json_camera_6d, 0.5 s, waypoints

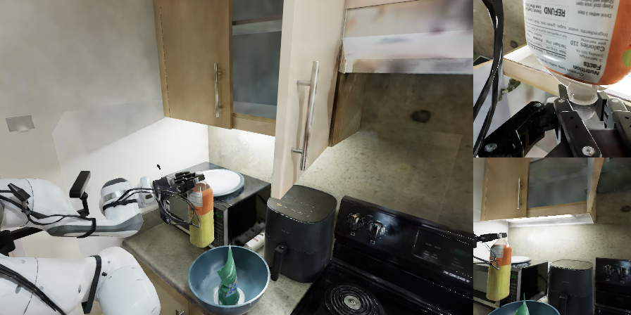R -133 67 970, 93 -32 20, -30 -31 90, 31. Camera 836, 0 -94 -33
{"arm": {"position": [-0.133, 0.067, 0.970], "rotation": [0.223, 0.896, 0.385, -0.297, -0.314, 0.902], "gripper": 0.031}}

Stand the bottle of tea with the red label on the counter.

{"arm": {"position": [-0.192, 0.154, 1.032], "rotation": [0.229, 0.870, 0.436, -0.460, -0.298, 0.836], "gripper": 0.000}}
